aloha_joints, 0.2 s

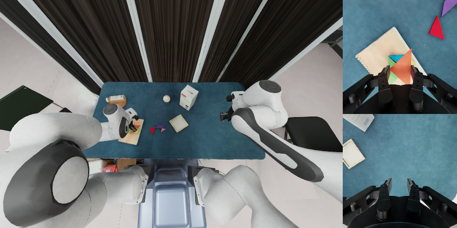R joints -144 41 131 -153 -34 119 -35, 358 -336 244, 0 0 -100, 6 -100 0, 36. L joints 4 -4 6 -167 0 164 7, 337 304 73, 2 -1 -100, -67 -74 0, 46. Camera 104 2 879, 40 1 -92, 3 -100 0
[0.067, -0.078, 0.103, -2.921, 0.002, 2.860, 0.114, 0.54, -2.509, 0.715, 2.294, -2.674, -0.591, 2.073, -0.617, 0.43]

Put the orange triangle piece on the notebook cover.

[0.105, 0.047, 0.147, -2.832, -0.019, 2.879, 0.210, 0.07, -2.509, 0.715, 2.294, -2.674, -0.591, 2.073, -0.617, 0.43]
